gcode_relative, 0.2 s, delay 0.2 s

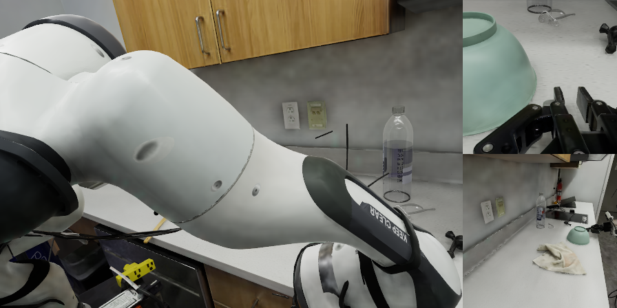R 580 -322 33, 88 30 -36, 33 -94 1, 21. Camera 112 -544 506, 51 80 -32, 80 -57 -17

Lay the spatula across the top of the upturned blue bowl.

G91 G1 X-7.0 Y2.2 Z45.1 A-2.4 B6.8 C-0.2 S41.0
